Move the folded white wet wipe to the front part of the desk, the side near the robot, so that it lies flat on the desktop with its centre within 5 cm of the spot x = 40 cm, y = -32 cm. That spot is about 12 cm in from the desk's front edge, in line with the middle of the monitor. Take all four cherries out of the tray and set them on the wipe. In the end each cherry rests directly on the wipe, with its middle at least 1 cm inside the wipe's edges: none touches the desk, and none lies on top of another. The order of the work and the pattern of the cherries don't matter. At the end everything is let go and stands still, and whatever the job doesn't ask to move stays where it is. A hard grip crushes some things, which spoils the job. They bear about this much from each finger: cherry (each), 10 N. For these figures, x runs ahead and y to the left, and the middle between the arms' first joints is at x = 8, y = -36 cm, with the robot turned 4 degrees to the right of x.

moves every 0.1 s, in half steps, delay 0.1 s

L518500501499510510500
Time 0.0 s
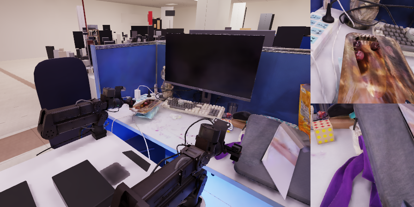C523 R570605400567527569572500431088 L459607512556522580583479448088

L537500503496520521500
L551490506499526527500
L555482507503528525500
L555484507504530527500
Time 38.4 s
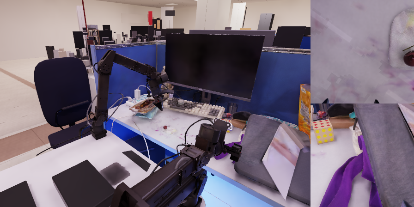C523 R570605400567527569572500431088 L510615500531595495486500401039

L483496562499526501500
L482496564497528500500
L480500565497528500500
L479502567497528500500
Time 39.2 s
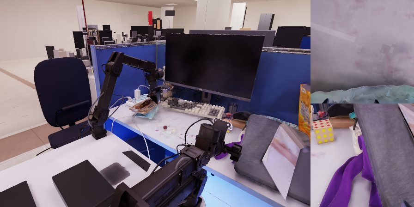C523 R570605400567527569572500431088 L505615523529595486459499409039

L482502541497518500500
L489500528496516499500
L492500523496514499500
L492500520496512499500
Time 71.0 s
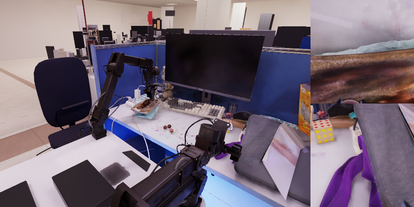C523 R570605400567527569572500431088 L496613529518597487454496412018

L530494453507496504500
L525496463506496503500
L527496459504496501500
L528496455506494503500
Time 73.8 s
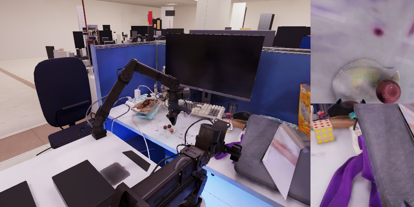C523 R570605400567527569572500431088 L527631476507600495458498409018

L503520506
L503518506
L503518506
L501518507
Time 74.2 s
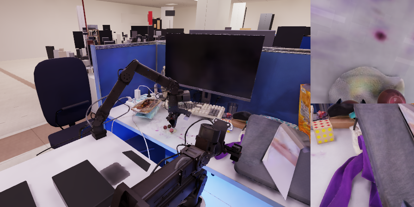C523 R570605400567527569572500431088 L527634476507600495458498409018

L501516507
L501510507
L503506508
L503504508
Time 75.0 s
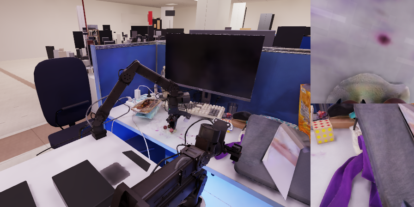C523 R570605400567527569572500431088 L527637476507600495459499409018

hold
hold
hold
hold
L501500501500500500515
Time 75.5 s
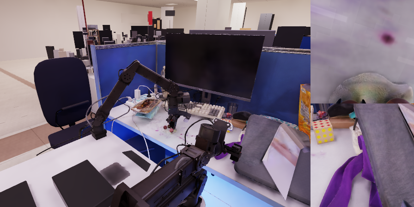C523 R570605400567527569572500431088 L527637477507600496459499409018

L500500500500500500515
L500500500500500500509
hold
hold
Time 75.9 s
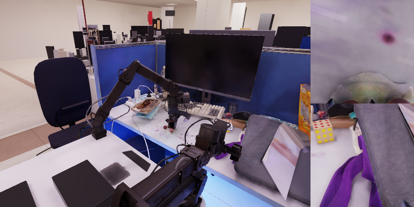C523 R570605400567527569572500431088 L527637477507600496459499409032

hold
L500478500
L500456500
L489428500
L477408500
L458416503
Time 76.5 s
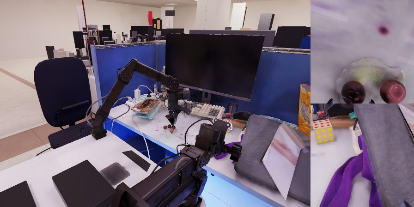C523 R570605400567527569572500431088 L527628477507600496459500409032

L443432503
L449456503
L463470503
L479486501
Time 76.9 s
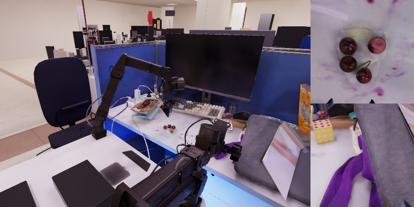C523 R570605400567527569572500431088 L519616478508600496459500409032

L489494500
L496498499
hold
hold
hold
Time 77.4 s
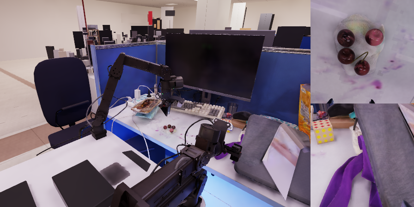C523 R570605400567527569572500431088 L517615478507600496459500409032

hold
hold
hold
hold
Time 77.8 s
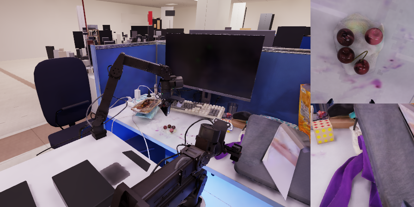C523 R570605400567527569572500431088 L517615478507600496459500409032

hold
hold
hold
hold
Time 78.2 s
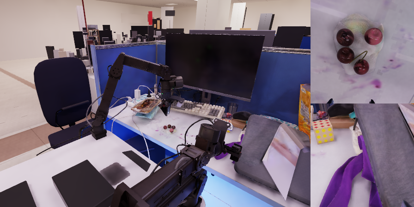C523 R570605400567527569572500431088 L517615478507600496459499409032

hold
hold
hold
hold
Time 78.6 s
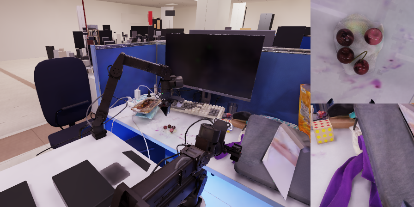C523 R570605400567527569572500431088 L517615478507600496459499409032

done
